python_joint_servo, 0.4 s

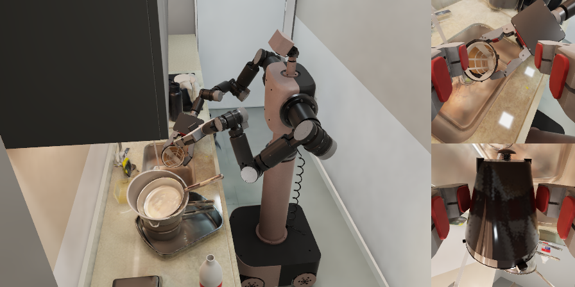R joints -66 74 -144 96 35 -40 -24, 554 -46 -4, 43 72 -54, -90 38 -21, 88. L joints -132 -99 122 -113 -39 98 -11, 484 25 180, 31 -73 -61, -83 -52 20, 104. Camera 510 1557 1190, -9 -82 -56, -99 11 0
right.servo_j([-1.153, 1.290, -2.520, 1.672, 0.619, -0.695, -0.411])
right.gripper.move(0.088)
left.servo_j([-2.299, -1.729, 2.122, -1.974, -0.677, 1.718, -0.193])
left.gripper.move(0.104)

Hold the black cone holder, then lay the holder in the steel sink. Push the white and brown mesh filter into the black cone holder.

right.servo_j([-1.101, 1.375, -2.530, 1.611, 0.527, -0.827, -0.246])
right.gripper.move(0.038)
left.gripper.move(0.106)
